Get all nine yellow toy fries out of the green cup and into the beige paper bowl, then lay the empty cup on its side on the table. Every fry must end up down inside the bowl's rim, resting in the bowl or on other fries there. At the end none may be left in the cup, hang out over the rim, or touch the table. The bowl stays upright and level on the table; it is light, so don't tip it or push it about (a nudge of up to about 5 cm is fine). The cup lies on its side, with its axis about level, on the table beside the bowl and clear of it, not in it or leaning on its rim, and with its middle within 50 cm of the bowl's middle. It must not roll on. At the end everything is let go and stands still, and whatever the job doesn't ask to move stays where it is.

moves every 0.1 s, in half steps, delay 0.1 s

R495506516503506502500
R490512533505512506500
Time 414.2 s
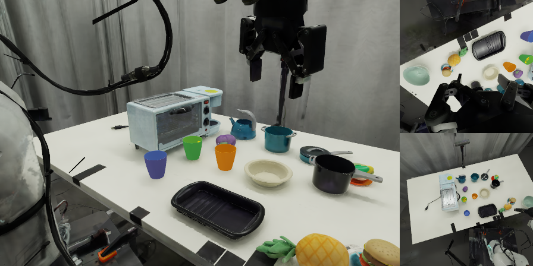C521 R530526353509598519452487587087e411452300

R484520561509520512500
R481526581510528513500
R482528587512530514500
R484532591512532514500
R484534591514534515500
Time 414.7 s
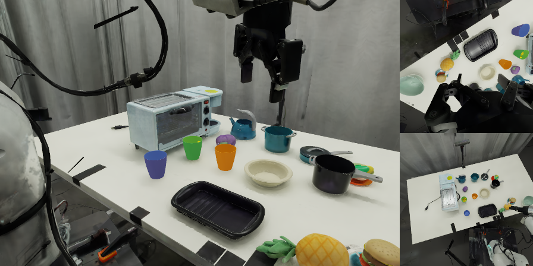C521 R526529364504597523464480591087e413451301

R486532585512532514500
R485534586511532516500
R485534589511534516500
R486534585511532516500
R486536588511534518500
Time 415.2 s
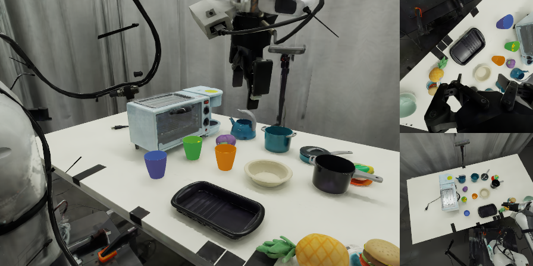C521 R522535378499596529482472594087e417449305

R485538589511534518500
R487536583510532517500
R486538585508532519500
R486538588509534522500
R486536585508532519500
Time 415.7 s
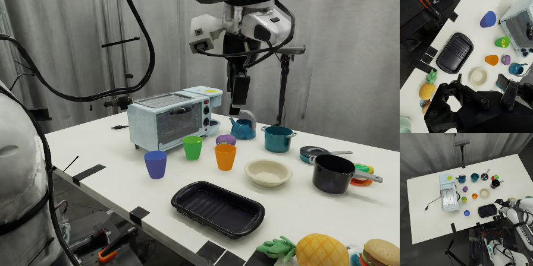C521 R518542393494594535503465594087e423447310

R488536586507532520500
R488538589507532520500
R491534588507532520500
R491536591506532522500
R493538592507532523500
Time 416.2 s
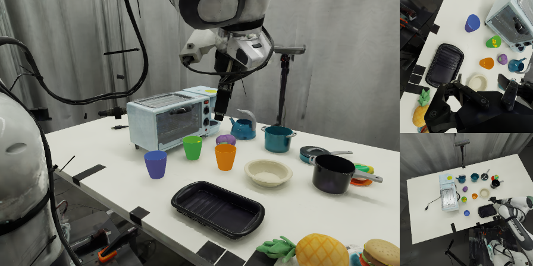C521 R512550409488590541526463589087e430446317

R494536591506530522500
R494538591505530524500
R494540594505532524500
R494538591505530524500
R493542592505530524500
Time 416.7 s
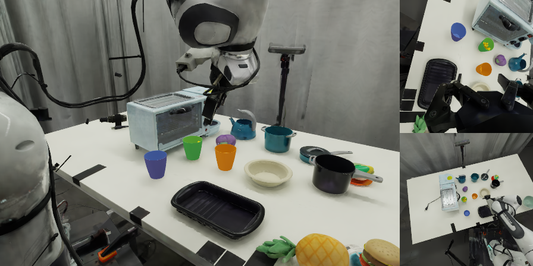C521 R508558424482587546546466582087e438447326

R493546592503530525500
R495544589503530525500
R494546591503530525500
R494548594502530527500
R495546589503528525500
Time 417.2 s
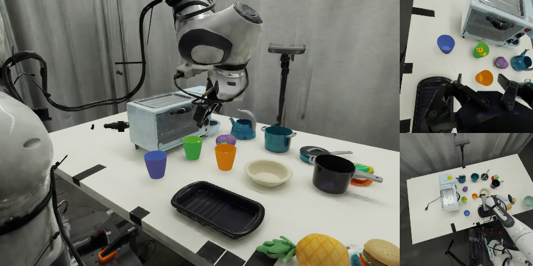C521 R504566438477583551563473572087e446449336

R495550589502528527500
R495554589502530527500
R496554585501528526500
R496556582501528526500
R496552575500526523500
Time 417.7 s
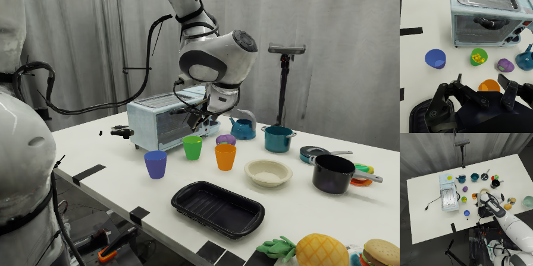C521 R501576451472578556577484562087e454454347

R498548566502524521500
R502540557501520518500
R504528548501516516500
R505522539500514513500
R505516534500512510500
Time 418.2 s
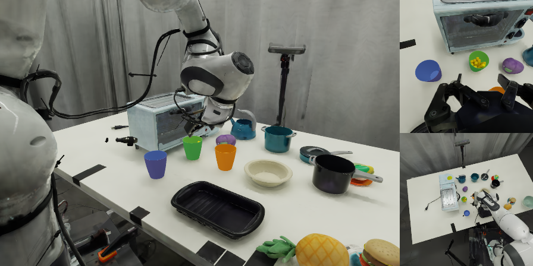C521 R498584459468575558584493554087e459459355

R503514530501512508500
R502512527501512508500
R503512525501510508500
R505514524501510508500
R505512524500510507500
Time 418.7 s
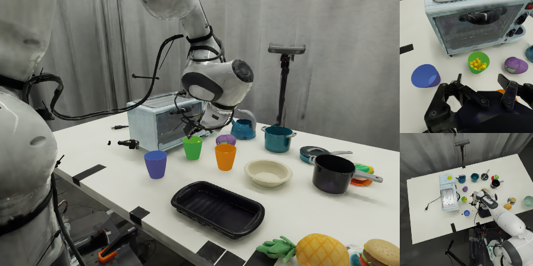C521 R498588462467573560587498550087e462462358

R504506521501508506500
R507500518500508503500
R506496515502506501500
R508494513502506501500
R508494513
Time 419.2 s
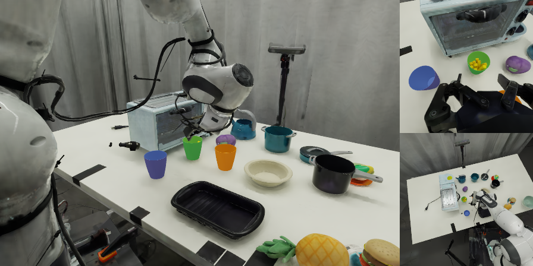C521 R498590463467572560587500549087e463463359

R506496512
R504500508
R502502504
hold
hold
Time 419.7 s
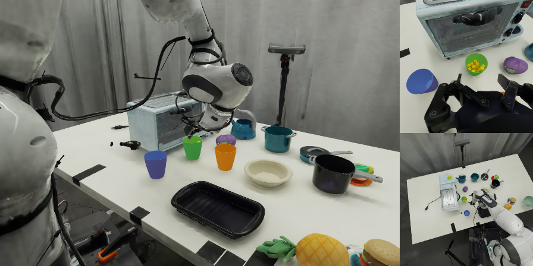C521 R498589465468572561589500547087e463464360

hold
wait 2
R492518514500506500500
R484540528500512500500
R478554539500514500500
R476562545498512499500
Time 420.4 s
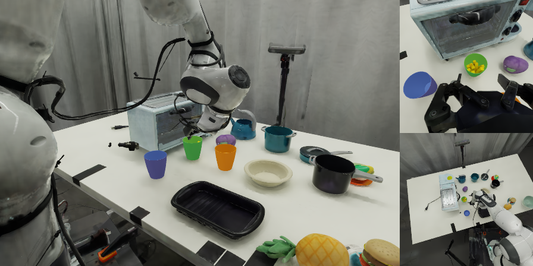C521 R497591467470572563591501542087e463465361

R480558543500508497500
R489552542501504496500
R492544537
R497538533
R500526523504498495500
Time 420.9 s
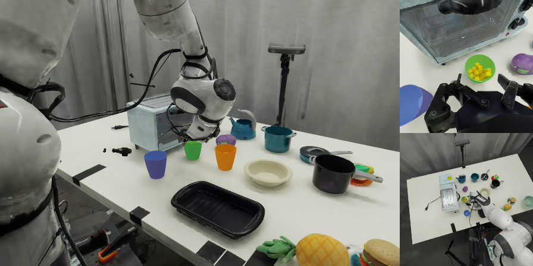C521 R493601474473573563593503536087e465471368

R499522522504496495500
R498520519504496495500
R498518516504496495500
R496518515502496494500
R496518515502496494500
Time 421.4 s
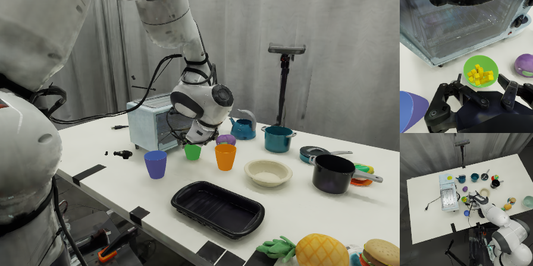C521 R492605477474572564593503535087e466474371

R496516515502496494500
R498512513502496494500
R499512512502496494500
R497512510502496497500
R498508509502496497500
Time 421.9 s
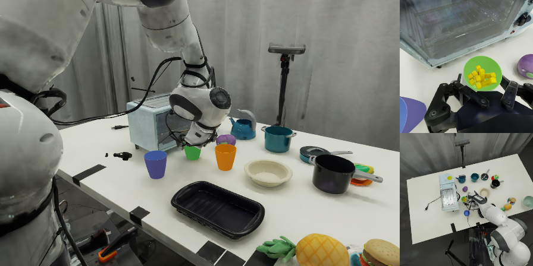C521 R491607479474572564594503535087e467476373

R501506506504496495500
R500504503502496494500
R500502503502496494500
R500500503502496494500
R500500503501496496500
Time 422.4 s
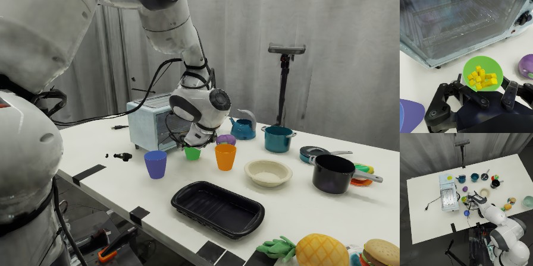C521 R491608480474572564594502535087e467477374

hold
hold
hold
hold
hold
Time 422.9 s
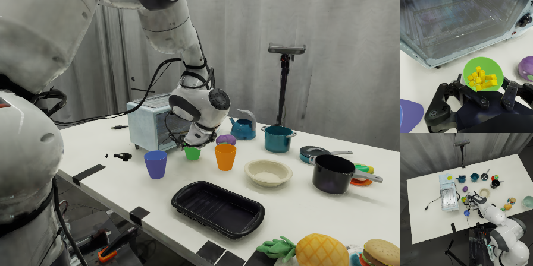C521 R491608480474572564593501536087e467477374

hold
hold
R501500498500498500460
R501500498500498500460
R498500499500498500460
R498500499500498500460
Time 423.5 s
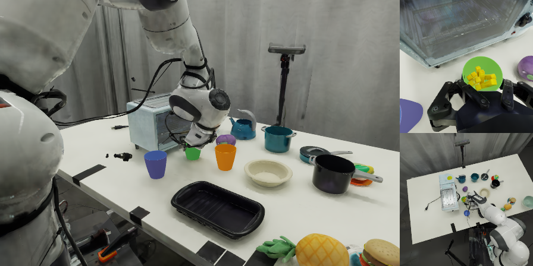C521 R491608480475572564593500536072e467477374

R497500498500498500460
R497500498500498500460
R497500498500498500460
hold
hold
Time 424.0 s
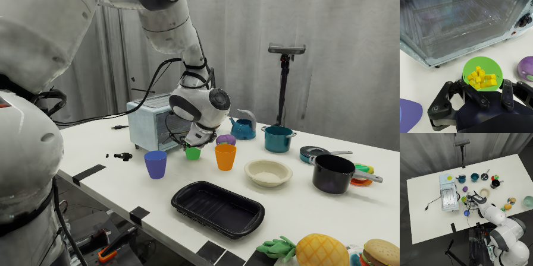C521 R491608480475572564593500537072e467477374

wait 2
R498492499
R498484499
R500466497502490491490
R500446497503478482490
R501430496505470474490
R502418494507464468490
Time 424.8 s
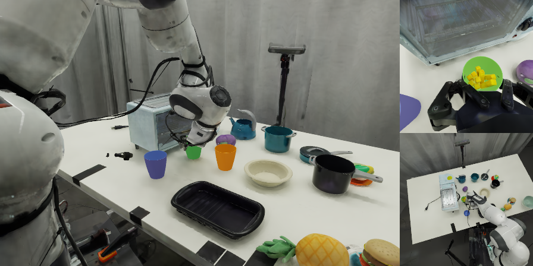C521 R492607480474574562590495543072e466476373

R501416488507460468490
R502418484505460466490
R506422479507458468490
R508426476506458469490
R515430474506458469490
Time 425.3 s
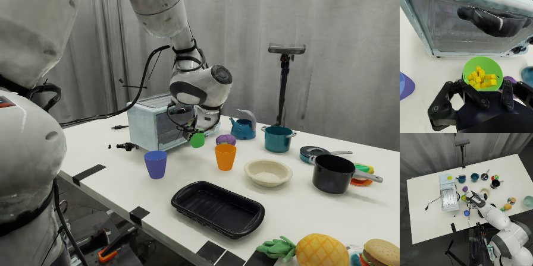C521 R494595481476577559573474564072e462471370

R521434473506456469490
R526440472505456471490
R532444471505456471490
R537454471505456471490
R542460471506456472490
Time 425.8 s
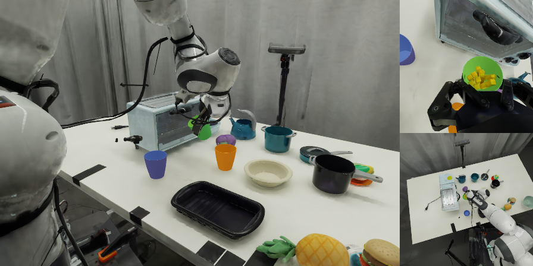C521 R500587478477581554549461578072e461467366

R545468474506454472490
R550472477508454473490
R553478480507454475490
R554482481507452475490
R556486485507452475490
